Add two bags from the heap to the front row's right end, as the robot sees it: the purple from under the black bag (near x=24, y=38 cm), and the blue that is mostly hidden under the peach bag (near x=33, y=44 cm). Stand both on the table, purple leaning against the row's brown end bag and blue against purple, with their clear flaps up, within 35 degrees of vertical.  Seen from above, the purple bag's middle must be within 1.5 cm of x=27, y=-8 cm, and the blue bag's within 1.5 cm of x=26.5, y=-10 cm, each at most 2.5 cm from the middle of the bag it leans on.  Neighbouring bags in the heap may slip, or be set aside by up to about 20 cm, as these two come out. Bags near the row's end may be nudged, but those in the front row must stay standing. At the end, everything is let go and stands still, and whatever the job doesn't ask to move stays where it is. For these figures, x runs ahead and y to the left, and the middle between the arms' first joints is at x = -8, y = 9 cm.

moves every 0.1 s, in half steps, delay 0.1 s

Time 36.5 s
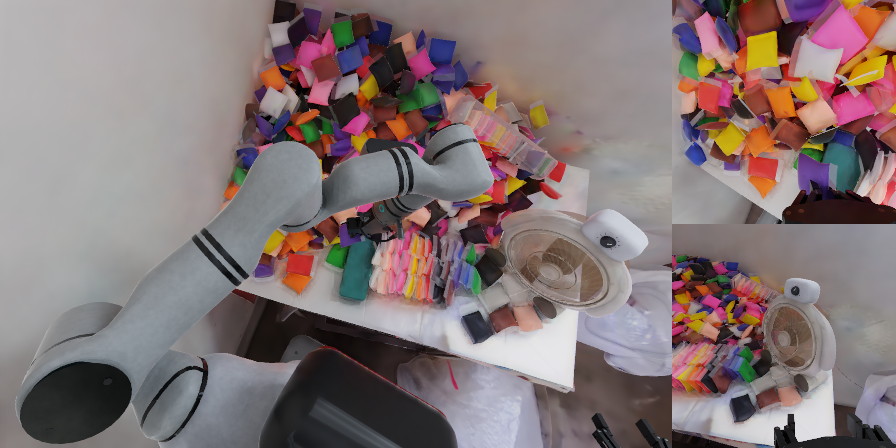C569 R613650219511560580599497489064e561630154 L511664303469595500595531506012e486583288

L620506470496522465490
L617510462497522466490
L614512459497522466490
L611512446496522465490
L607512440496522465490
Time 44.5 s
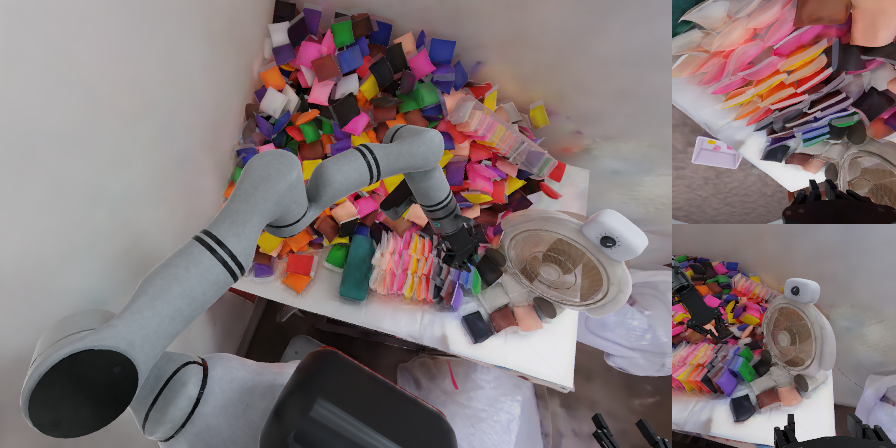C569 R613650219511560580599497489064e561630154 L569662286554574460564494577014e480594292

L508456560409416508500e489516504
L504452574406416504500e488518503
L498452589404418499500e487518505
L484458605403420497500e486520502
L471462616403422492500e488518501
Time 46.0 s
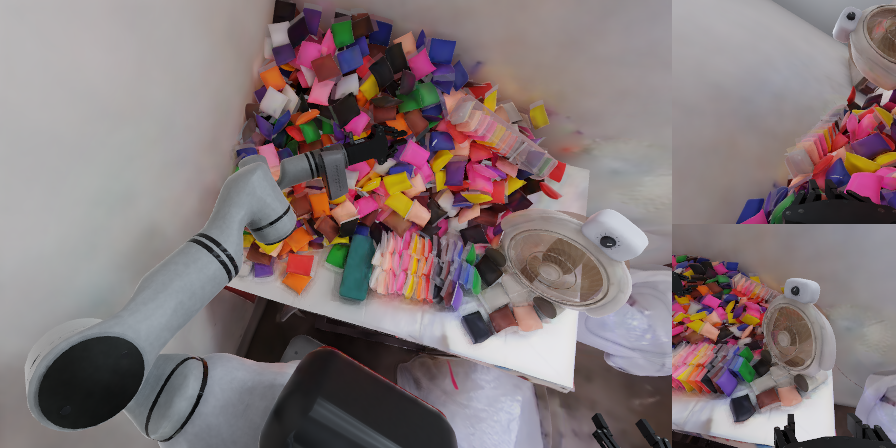C569 R613650219511560580599497489064e561630154 L534646356592504538517585450014e473604293

L469508517488488493500e496504500
L486504507495494496500e497504501
L495502502
hold
hold
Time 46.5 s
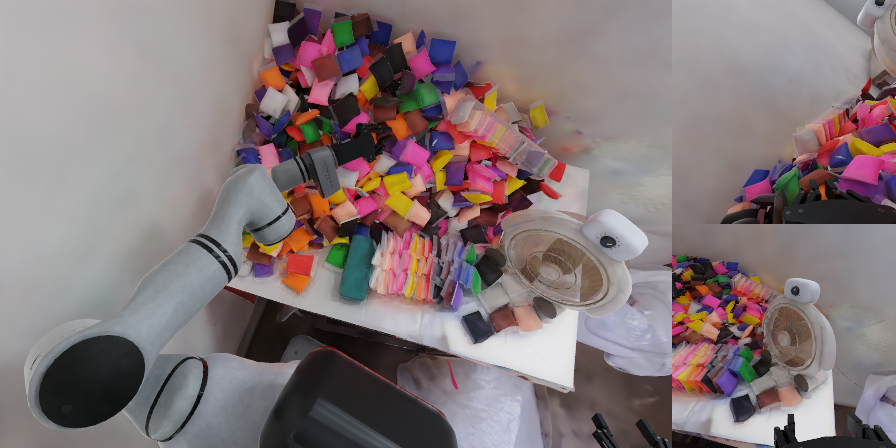C569 R613650219511560580599497489064e561630154 L529647359589503545525580445014e473605293

hold
hold
L498502504498490499514
L499504508495478496514
L498506505488466493509
L493506506484458491500e547458482
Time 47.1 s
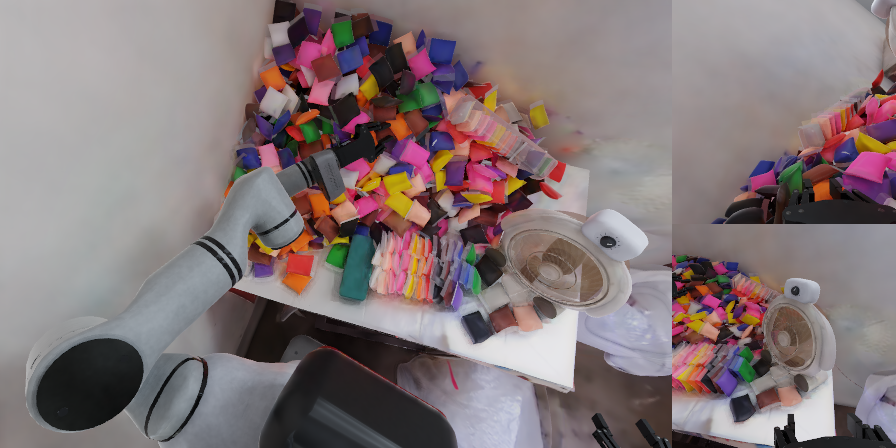C569 R613650219511560580599497489064e561630154 L527648361583503555533578446026e477603290

L487502499480454491500e544444484
L478496499476452489500
L470492498476452489500
L467492494476452489500
L464490493476452489500
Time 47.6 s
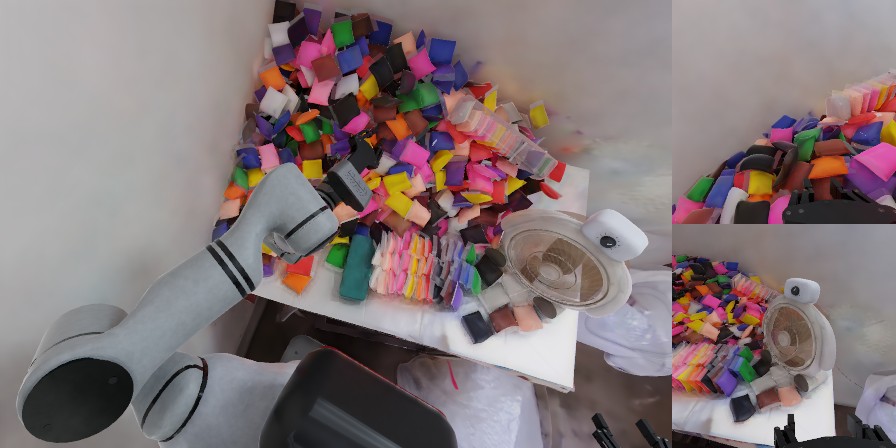C569 R613650219511560580599497489064e561630154 L521650360554512584561563452027e488589285

L463490490474452489500
L460490491474454491500
L463490490474458489500
L463490490474460489500
L461492489476460489500
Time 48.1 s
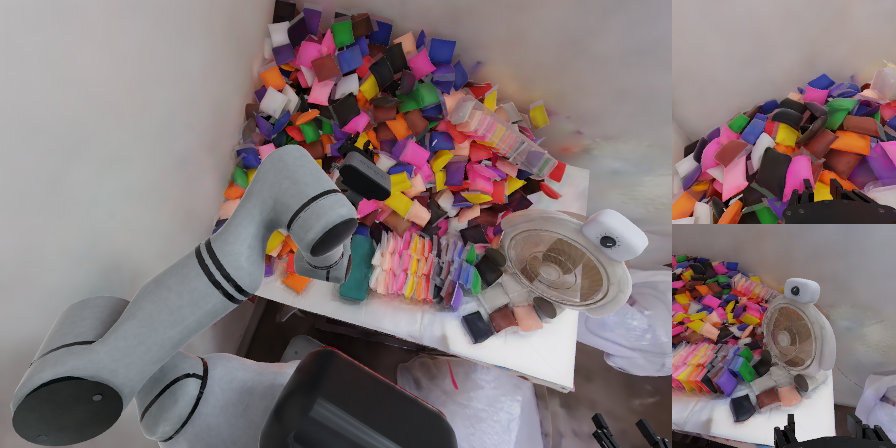C569 R613650219511560580599497489064e561630154 L511650356519530593582548468027e492573281

L461490489478460490500
L464492488476462489500
L465492489477464488500
L463492490479462488500
L462494487476462489500
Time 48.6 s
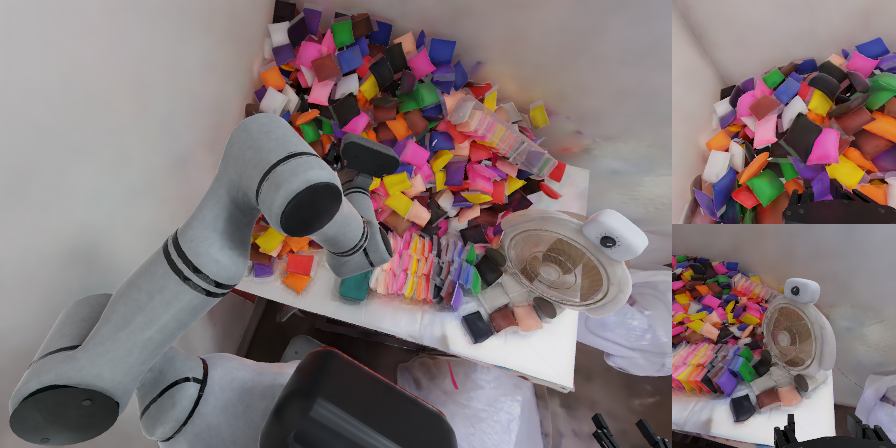C569 R613650219511560580599497489064e561630154 L501649352491550586592537488027e487560282

L460496487477460488500
L454498486475456487500
L446502483472452490500
L440502482469448486500
L436506482469444486500
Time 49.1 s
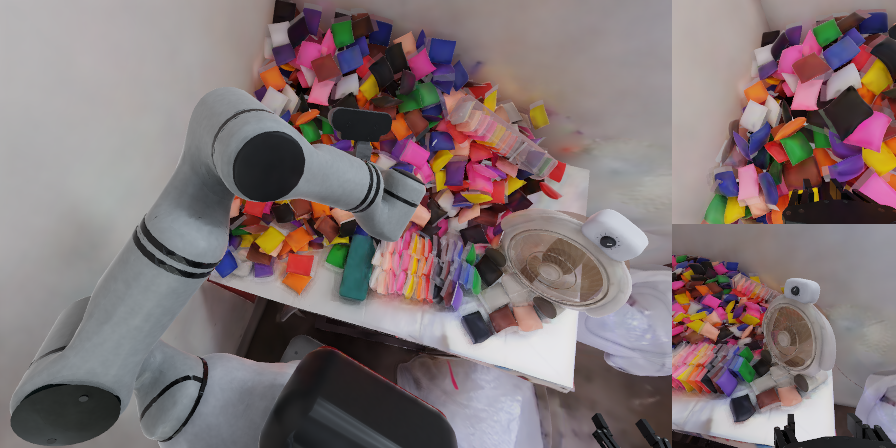C569 R613650219511560580599497489064e561630154 L489649347466572561594529518027e479556288

L438512488472452490500
L446518489477460492500
L456520496485472494500
L466522503491484496500
L481514503496492498500
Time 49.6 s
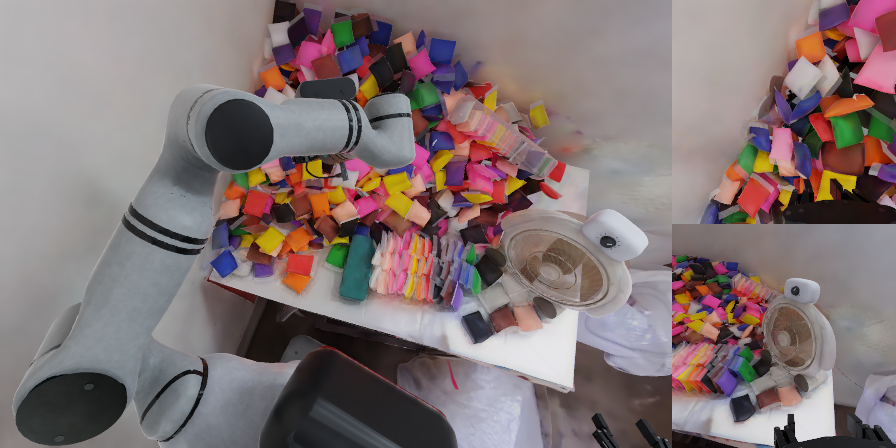C569 R613650219511560580599497489064e561630154 L478652345456582537587529539027e473559294

L492504503
hold
hold
L490518509
L483534514
L477542518
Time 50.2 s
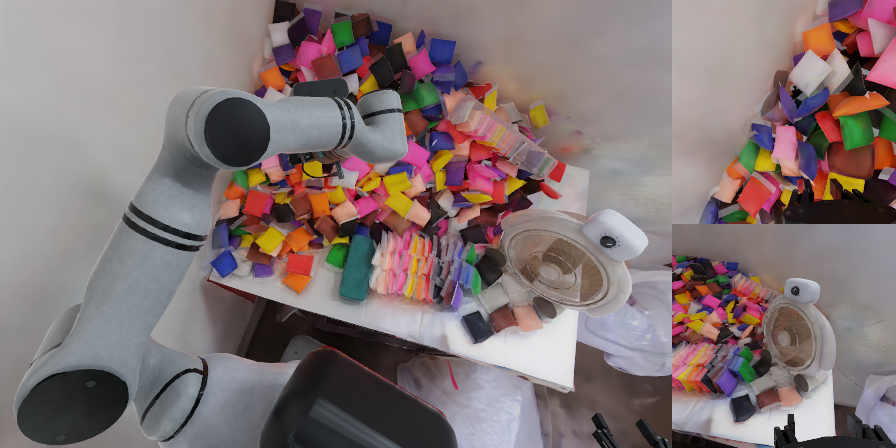C569 R613650219511560580599497489064e561630154 L476656345456583535587529541027e472561296

L477542518
L479536517
L483530514
L486520511
L488516508
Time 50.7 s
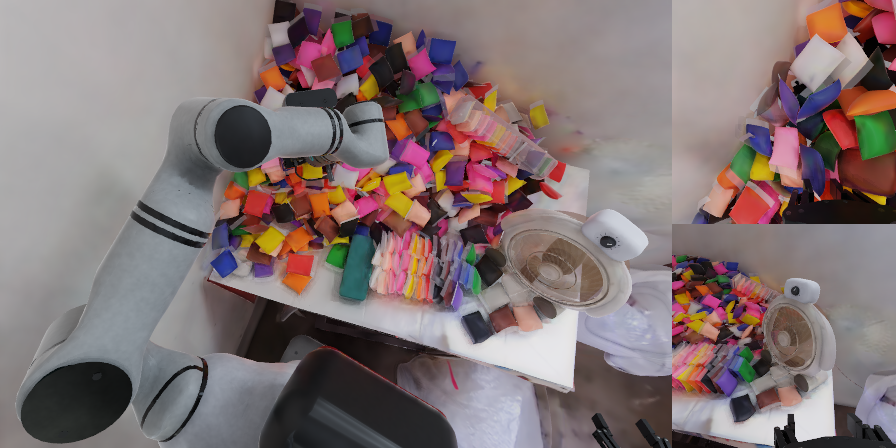C569 R613650219511560580599497489064e561630154 L471664349456583534587529541027e470567298

L492512508
L495510507
L496504505
hold
hold
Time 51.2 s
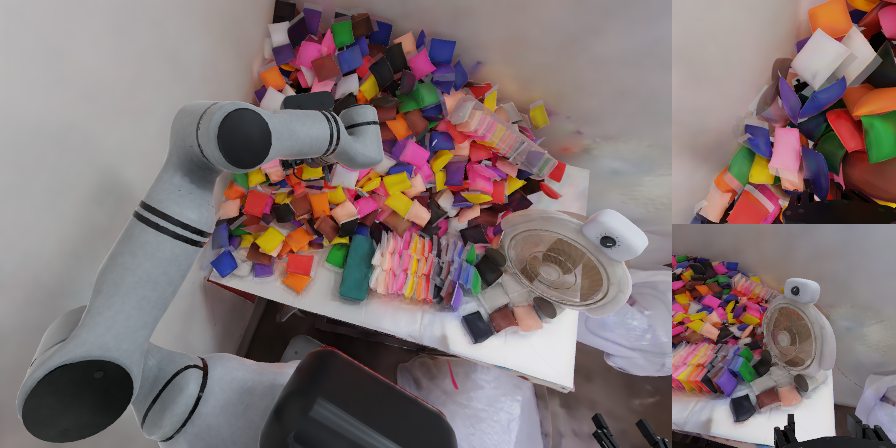C569 R613650219511560580599497489064e561630154 L470667350456583534586529541027e470568299

hold
L498500504500500500473
L497502503500500500473
L497502503500500500484
L497504503500500500492
L497502503500500500493
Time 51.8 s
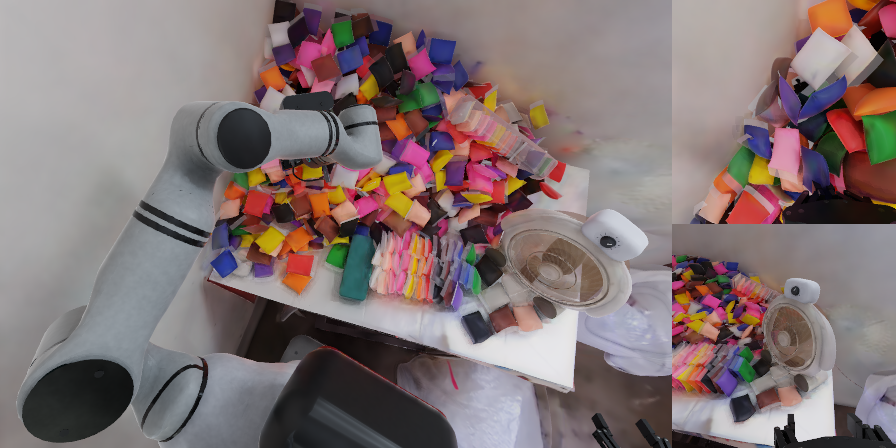C569 R613650219511560580599497489064e561630154 L470667350456583534587529541007e470568299

L499500502500500500494
L499500502500500500494
hold
L503488499
L503478497
L509456495
L512442492
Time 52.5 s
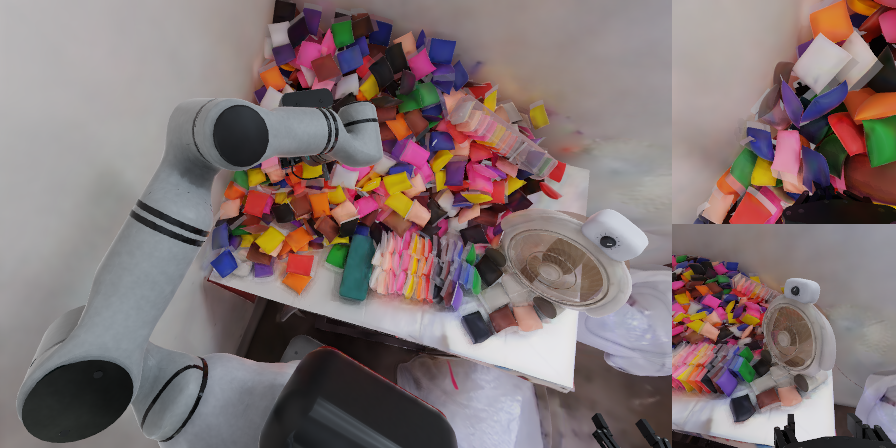C569 R613650219511560580599497489064e561630154 L470664350456583534586529541007e469567299

L511460496
L505486498
L503500497
L503500497
L503498497
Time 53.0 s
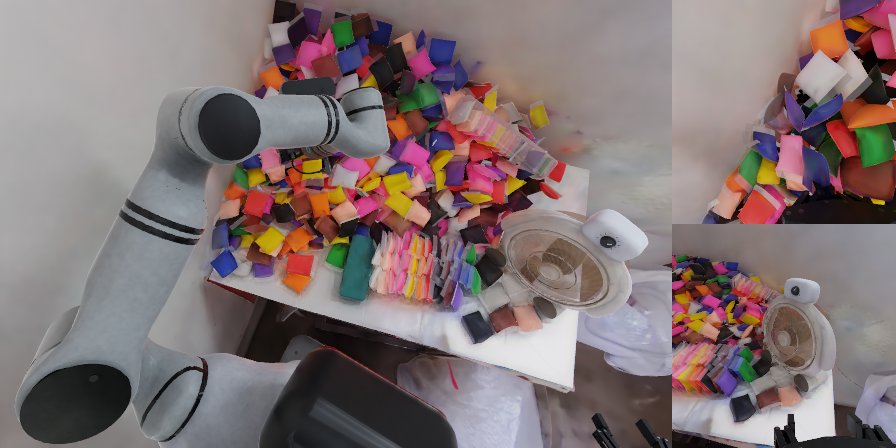C569 R613650219511560580599497489064e561630154 L471658349456583534586529541007e469563298

hold
hold
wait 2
L519496482504502502494
L537492466506502501494
L564496443508504501494
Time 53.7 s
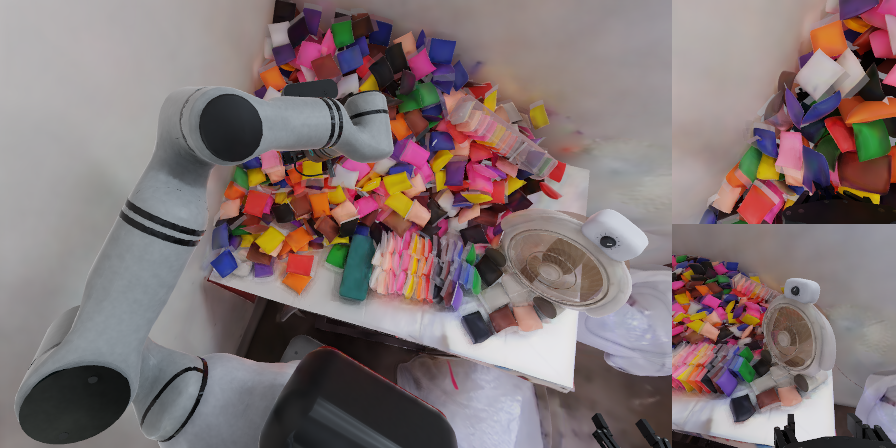C569 R613650219511560580599497489064e561630154 L473657347456583535586528542007e471562296

L578500427510504502494
L582522418508508501494
L572540420508506501494
L548556440503506503494
L529562458
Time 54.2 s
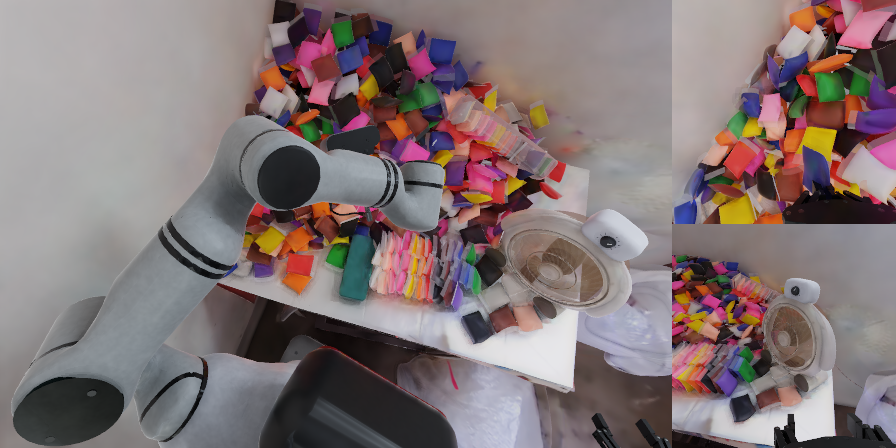C569 R613650219511560580599497489064e561630154 L491662330457579543587524543007e484565287

L510548483
L500536496
L498520504
L498516499
L499508502
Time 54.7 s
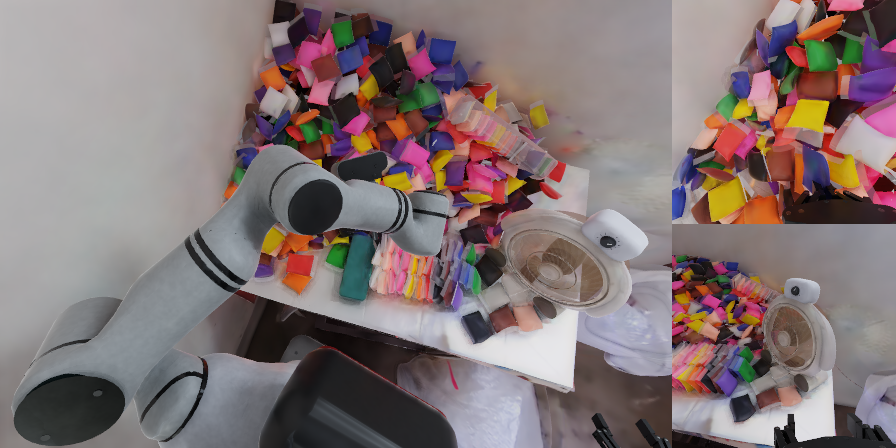C569 R613650219511560580599497489064e561630154 L493671326457579543587525541007e489573285

L499504502
hold
hold
hold
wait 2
L499502502502500501526
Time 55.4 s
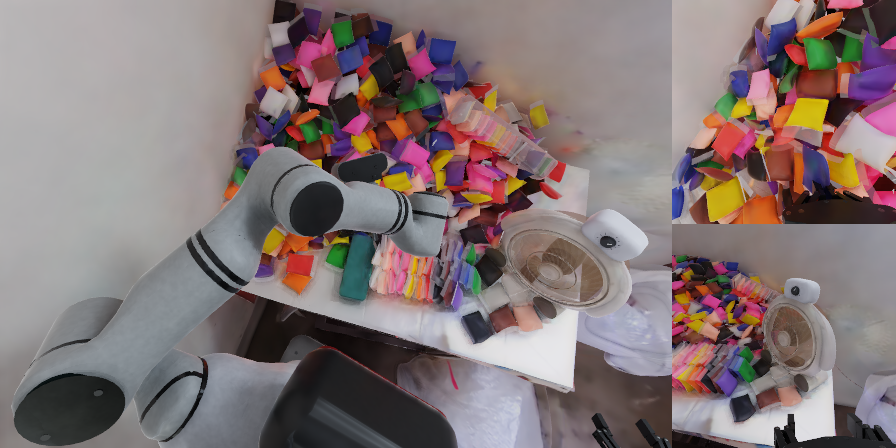C569 R613650219511560580599497489064e561630154 L493671326457579543587526541007e489573285

L499500502503500499526
L498500499500500500520
hold
hold
hold
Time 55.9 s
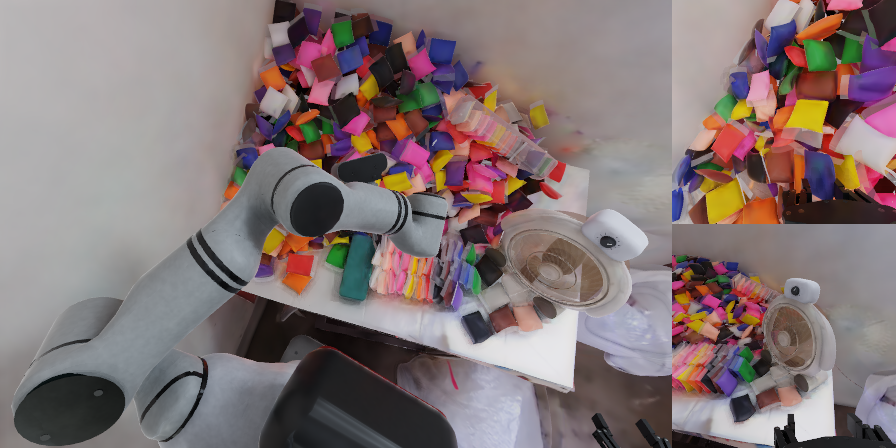C569 R613650219511560580599497489064e561630154 L493671326457579544588525541031e489573284

hold
L504496495
L507490494
L514478489
L518468484
L492448503501510507500
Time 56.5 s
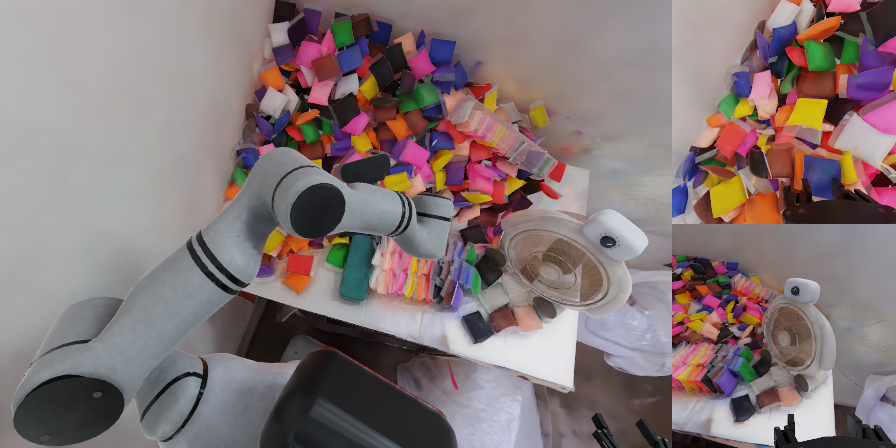C569 R613650219511560580599497489064e561630154 L495669324456579543587526541031e489571284

L464434523499520517500
L437444549499528522500
L424466563500530524500
L414482565499530526500
L413488564498530525500
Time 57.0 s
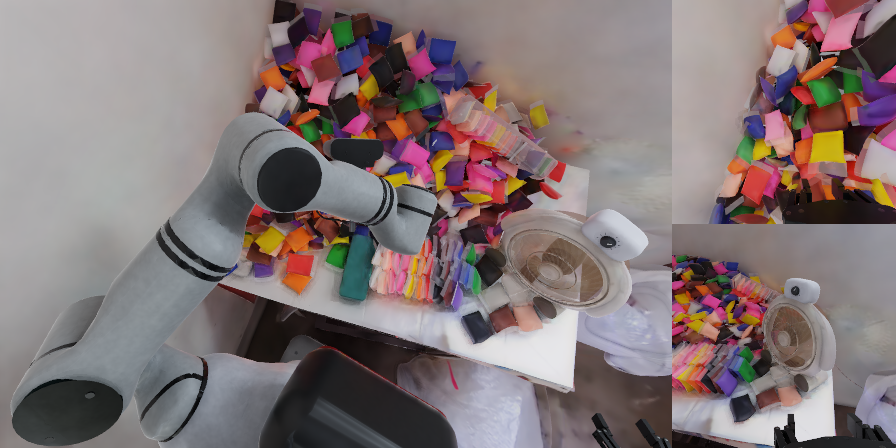C569 R613650219511560580599497489064e561630154 L482658332453572552588542522031e483562287

L423494556497526523500
L434496550498522519500
L456500535499516513500
L467500525499512508500
L485500513500506504500
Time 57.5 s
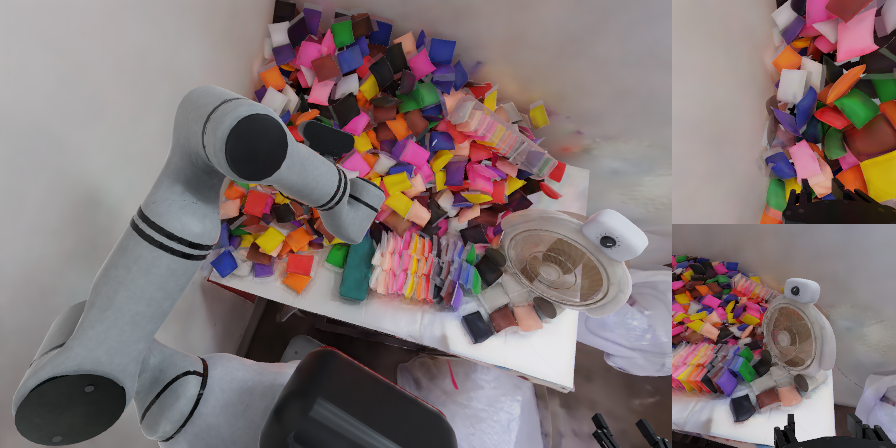C569 R613650219511560580599497489064e561630154 L466657344453565560583556504031e476560293

L493498506
hold
hold
hold
L494512515500502500507
L486526527500502500507
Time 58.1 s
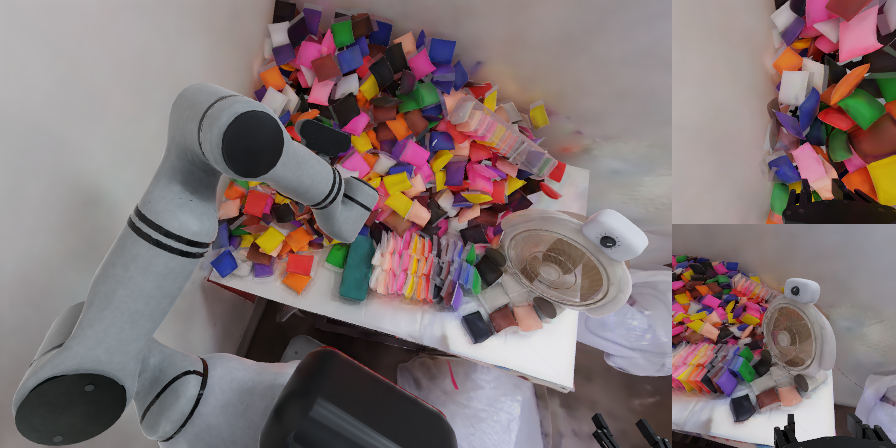C569 R613650219511560580599497489064e561630154 L464657345453564561582557502032e475560293

L478534530499500502505
L480536526
L483530523
L485524520
L489518515
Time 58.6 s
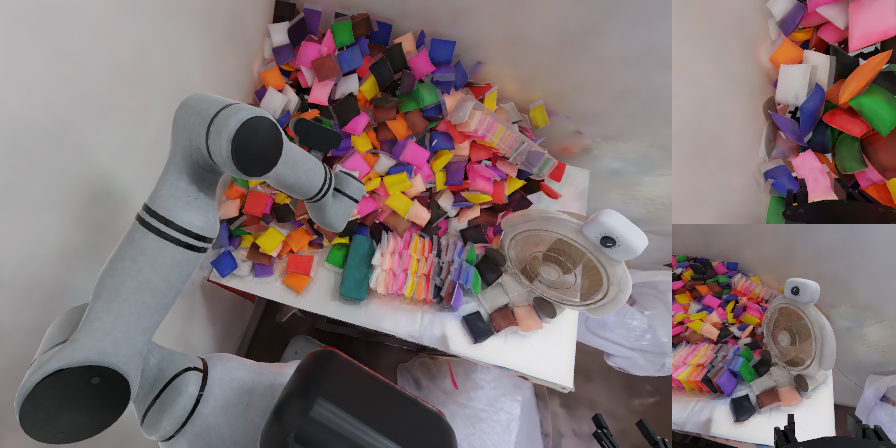C569 R613650219511560580599497489064e561630154 L460664352453564561582558502038e473566296

L491514511
L494510508
L495506507
L498504504
hold
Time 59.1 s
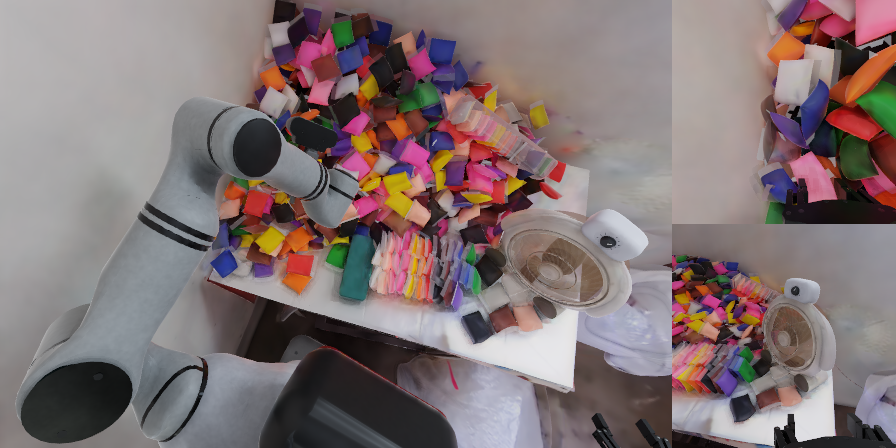C569 R613650219511560580599497489064e561630154 L458667354453564561582558502038e472568298

hold
hold
L496500500500500500462
L493498501500500500462
L487496501500500500474
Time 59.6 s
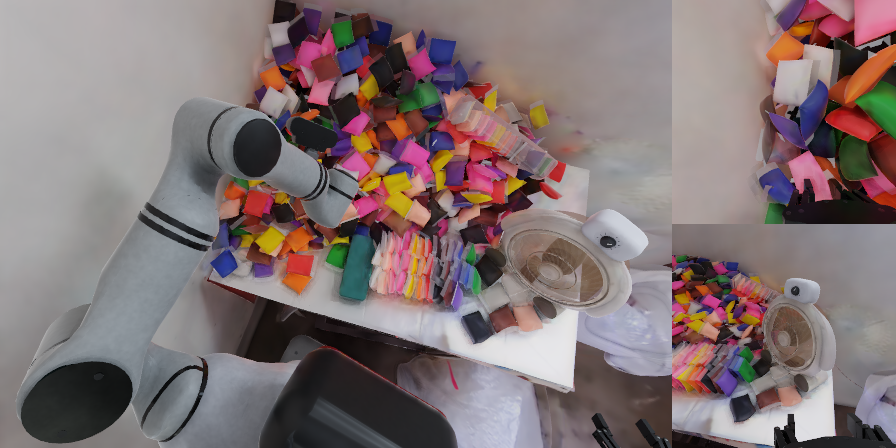C569 R613650219511560580599497489064e561630154 L458667354453564561582558502021e472568298

L485494500500500500485
L488496501500498500488
L490496502500498500490
L491496500499498502491
L491498500501498503492
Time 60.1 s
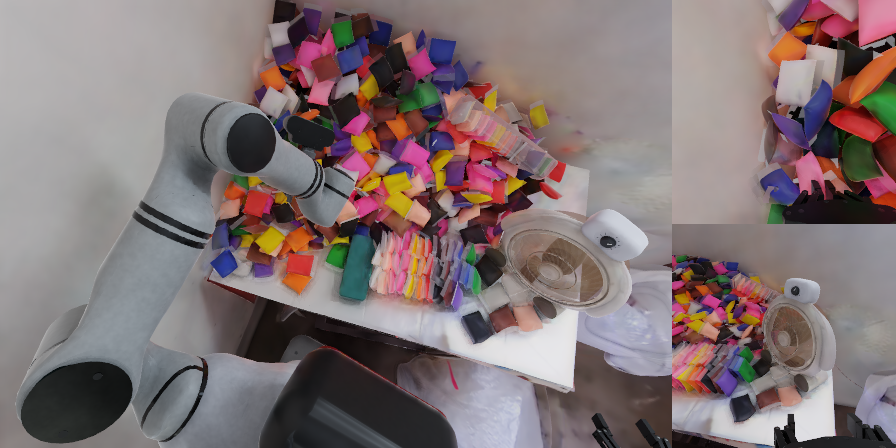C569 R613650219511560580599497489064e561630154 L457666355454565561582557501009e471567298

L492490492502498501492
L494482484
L498474475
L503470469
L511468465
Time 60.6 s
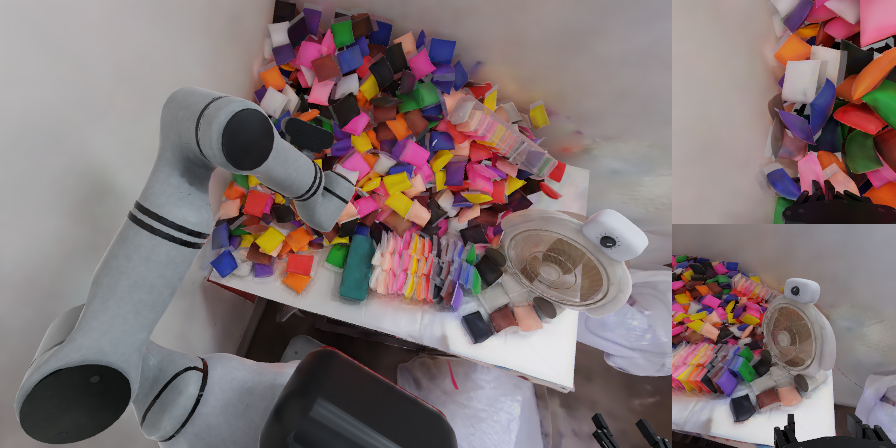C569 R613650219511560580599497489064e561630154 L457663351453564561582558502008e471564297

L521466468
L517478481
L509490495
hold
hold
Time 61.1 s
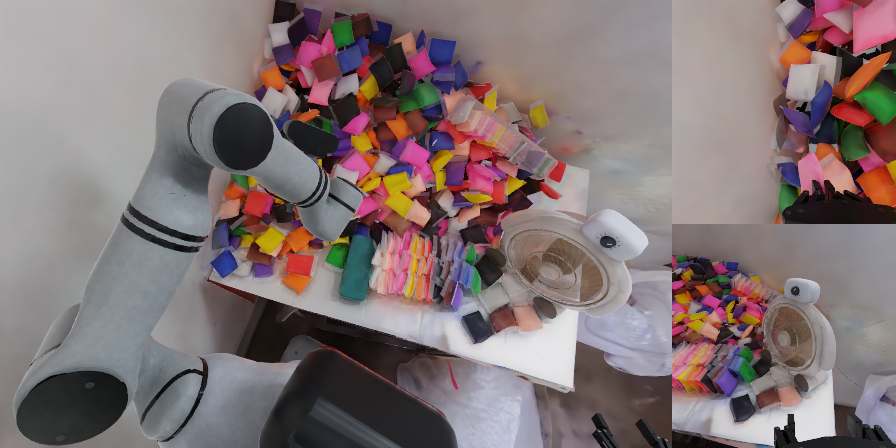C569 R613650219511560580599497489064e561630154 L459658346453564561582558502007e472560295

hold
L484500493500500504493
L465500485499500508493
L440506478499502517493
L426512474498502519493
L438528473497502516493
L451534483499500513494
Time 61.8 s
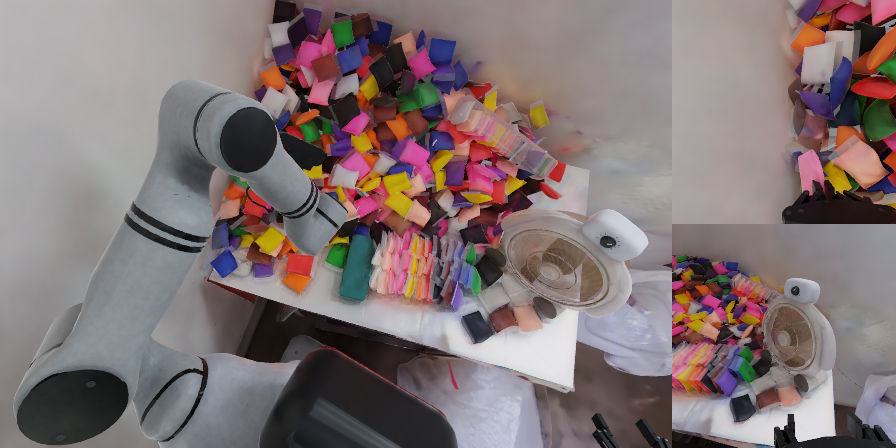C569 R613650219511560580599497489064e561630154 L447660342447559561575566501006e473562295

L482536492498502505495
L495530498
L502520501
L501516498
L500510500
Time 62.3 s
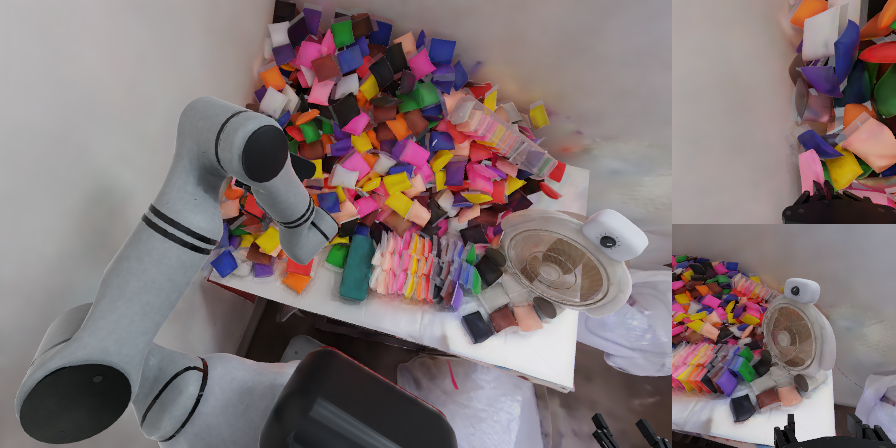C569 R613650219511560580599497489064e561630154 L443666340445558561573568501006e474568296

L500504500
hold
hold
hold
L502502501500502500524
L502502501500502500524
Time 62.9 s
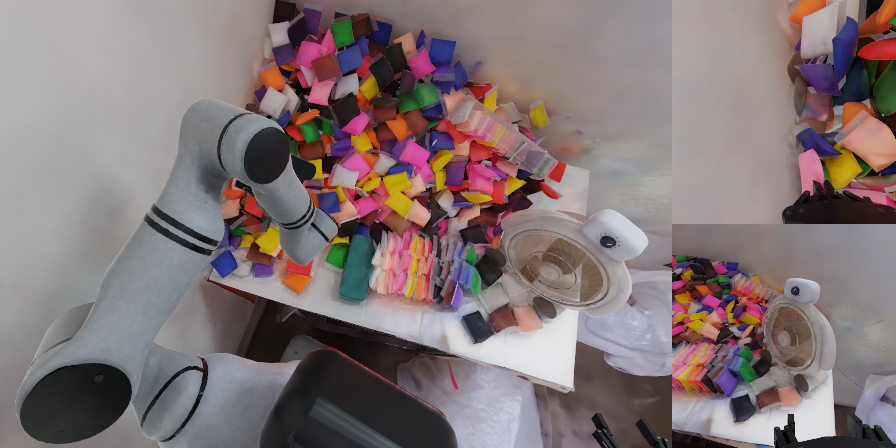C569 R613650219511560580599497489064e561630154 L443667340445558561573568501007e474569296

L500502500499500502518
hold
hold
hold
hold
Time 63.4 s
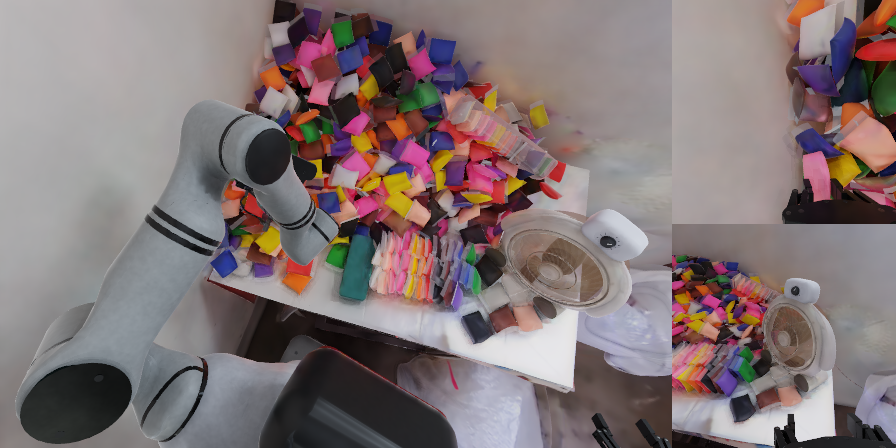C569 R613650219511560580599497489064e561630154 L443667340445557561573569500027e475569296

L502496495
L507492490
L518484484
L525476478
L536468488489522500500
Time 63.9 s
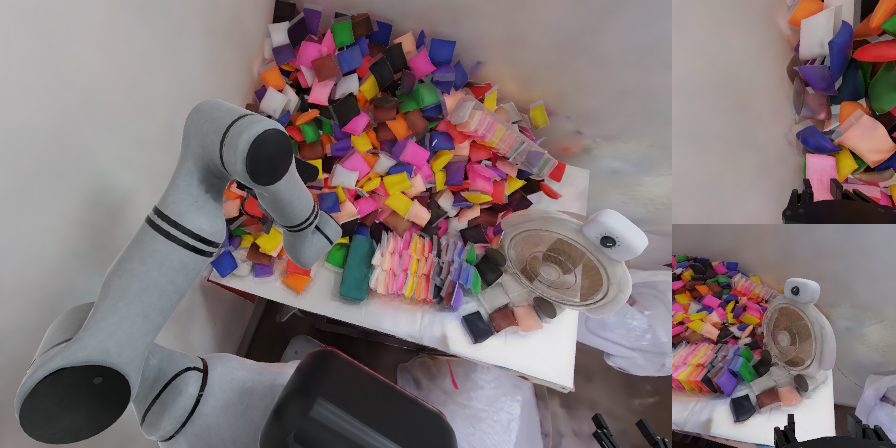C569 R613650219511560580599497489064e561630154 L445665337445557561572569500027e475567296

L545464502479544502500
L548476521473556501500
L545494526471558502500
L537504530471556502500
L537508530471556500500
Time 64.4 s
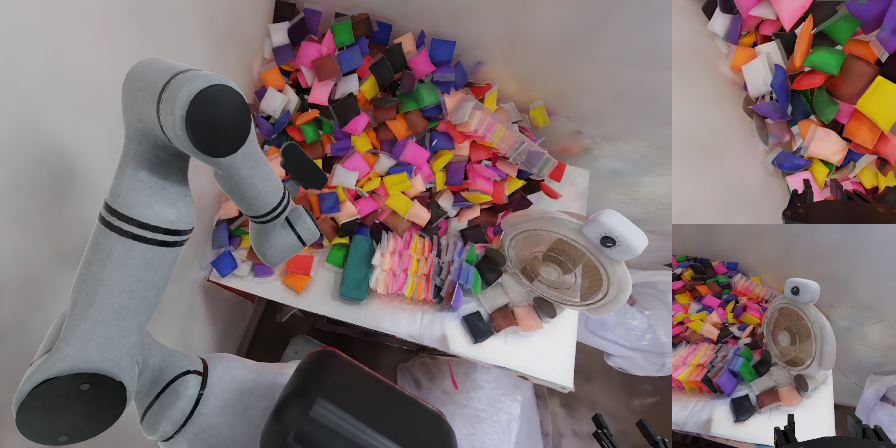C569 R613650219511560580599497489064e561630154 L455661339470570564560567455027e467554295

L526508525477544498500
L518508519481534498500
L511504514487522499500
L508500512494514499500
L506500507497508501500
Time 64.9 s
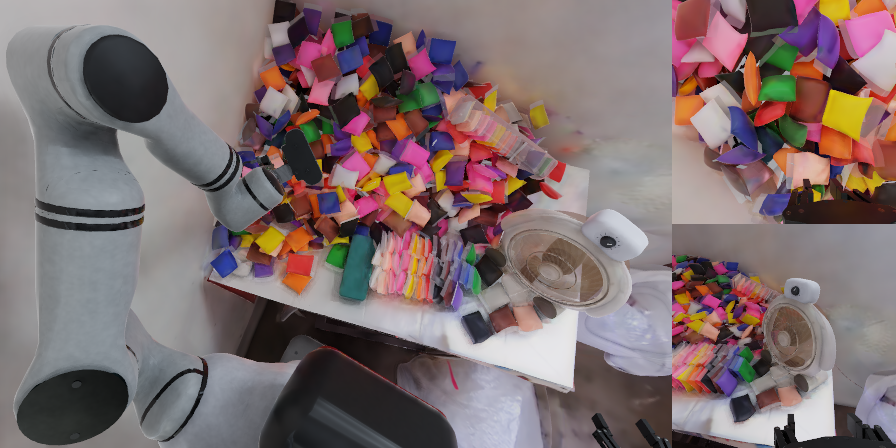C569 R613650219511560580599497489064e561630154 L461663343489581557539556427027e453546296

L502500505
L500498504
hold
hold
hold
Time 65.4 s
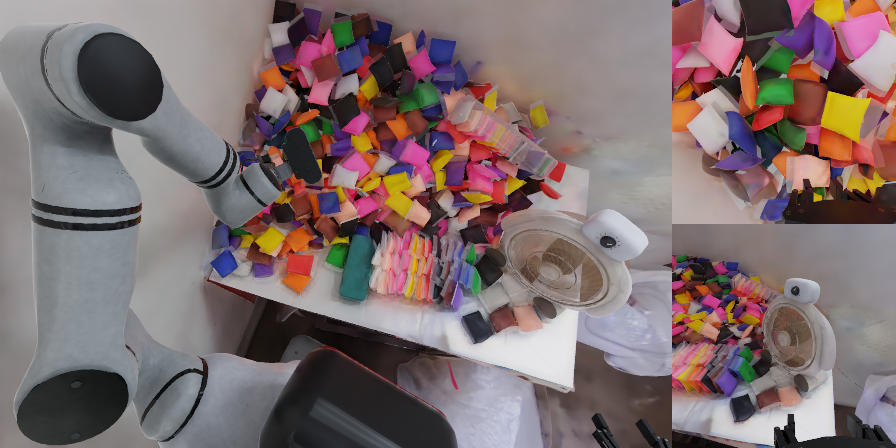C569 R613650219511560580599497489064e561630154 L461664344490582557537556426027e453546296

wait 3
L500514511501498498536
L497530523501498498536
L495542522497500501525
L496544520497502501507
L495538517
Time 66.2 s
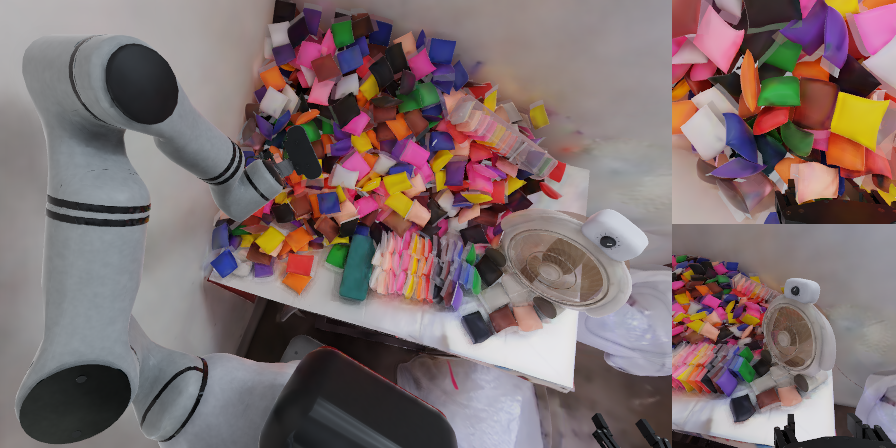C569 R613650219511560580599497489064e561630154 L461669349491581557538556427063e453551299

L494534513
L498524510
L499520506
L500514504
L499512502
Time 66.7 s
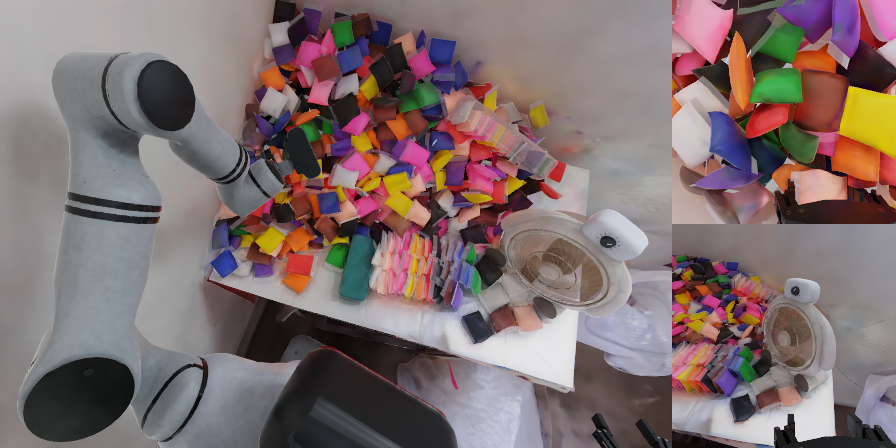C569 R613650219511560580599497489064e561630154 L460674352491582557538556426063e454556301

L500508500
L500504500
L498504499
L498504499
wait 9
L500504500500500500474
L500504500500500500474
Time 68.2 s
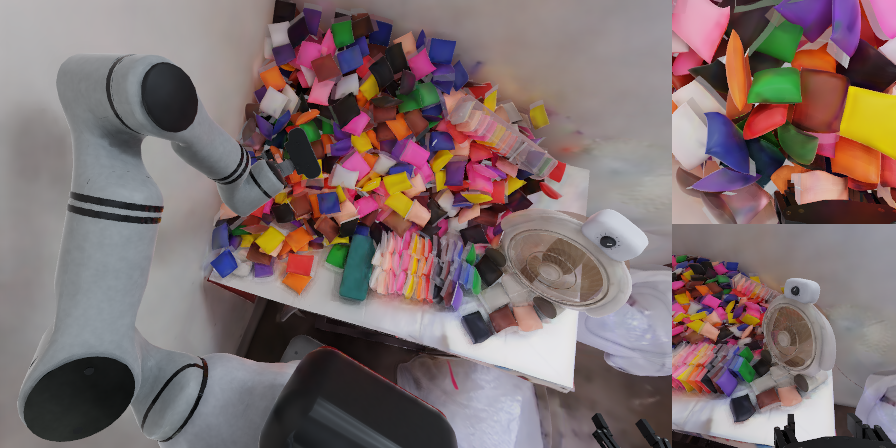C569 R613650219511560580599497489064e561630154 L460675353491582557538556426060e454557301

L501502494498500499482
L500500496500500500489
L500500496500500500490
L501500498500500500490
hold
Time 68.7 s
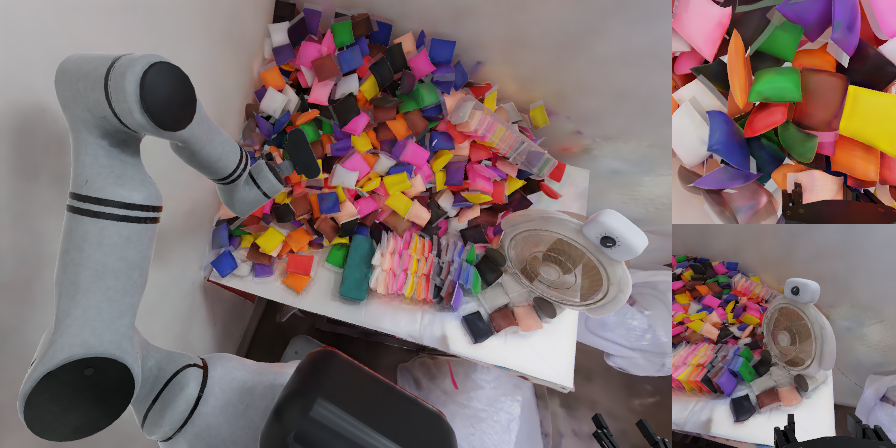C569 R613650219511560580599497489064e561630154 L460675352491582557538556427049e453557301

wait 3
L498496495
L498492490
L495482487
L493476486
L495460481
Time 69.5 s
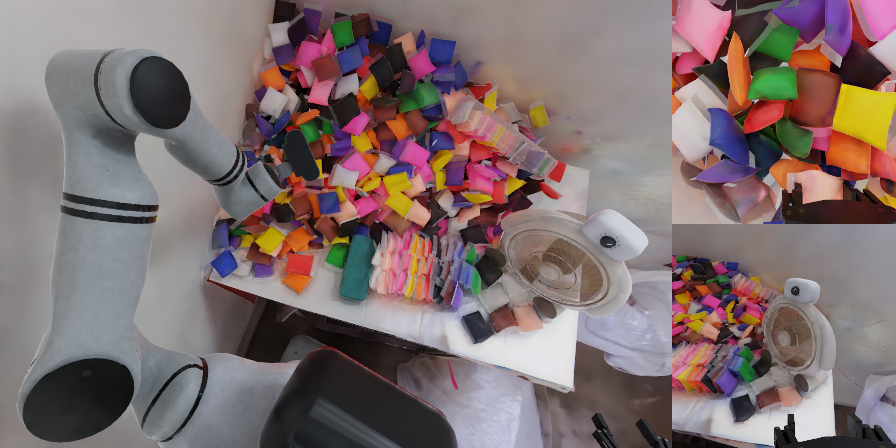C569 R613650219511560580599497489064e561630154 L459673349491582557538555426048e453554300

L499446473
L501462483
L501484498
L497498503
hold
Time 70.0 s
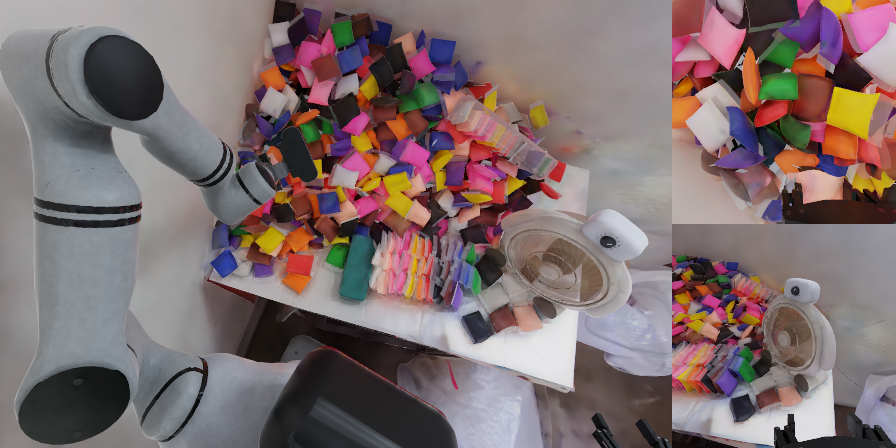C569 R613650219511560580599497489064e561630154 L459665345491582557538556426048e451547297

hold
L484492482495496502490
L469486460492492503490
L451492437488484501490
L435502423486480502490
L445526447489484504490
L468546479495492502490
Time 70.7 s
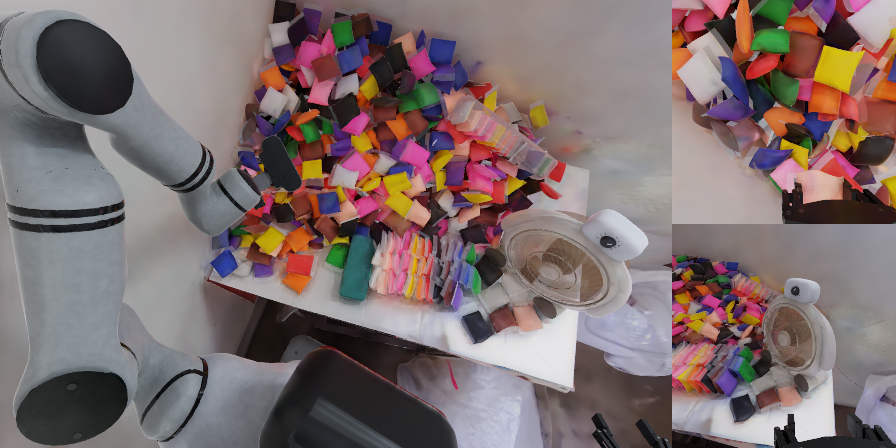C569 R613650219511560580599497489064e561630154 L448665332483586548545550426048e449544295

L485546494
L493534495
L501520498
L501514498
L500508500
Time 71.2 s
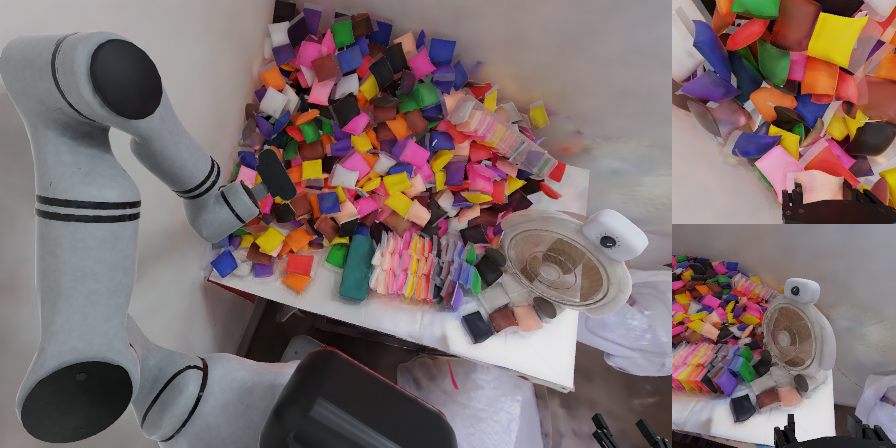C569 R613650219511560580599497489064e561630154 L445673331481587546547549426048e449550299

hold
hold
hold
hold
L500500500502500501514
L500500500502500501511
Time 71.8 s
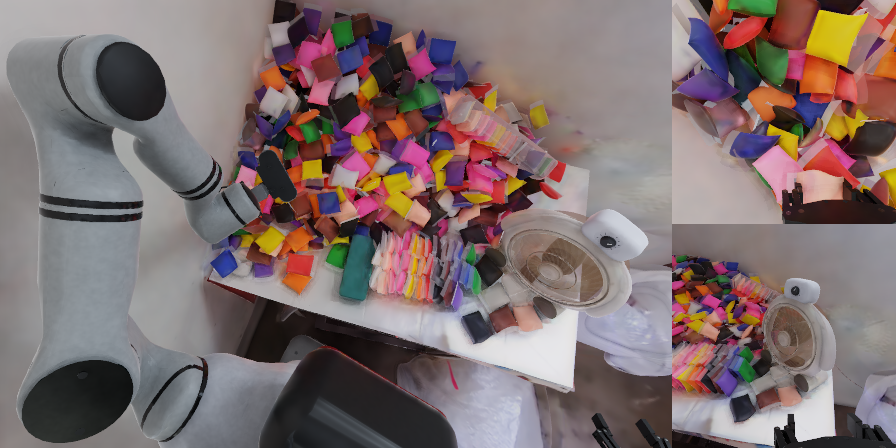C569 R613650219511560580599497489064e561630154 L445674331481587546547549427049e450551299

L501502498500502500508
hold
hold
hold
L501492498
